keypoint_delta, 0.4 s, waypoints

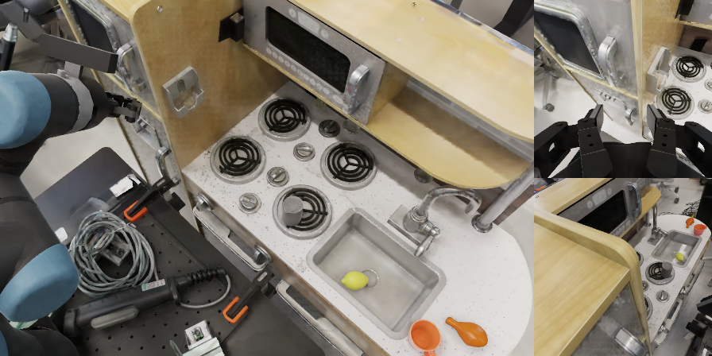R -248 571 475, 7 75 66, 96 13 -25, 49. Camera 921, 0 87 50, 100 0 0

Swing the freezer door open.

R505548531490470519483463542
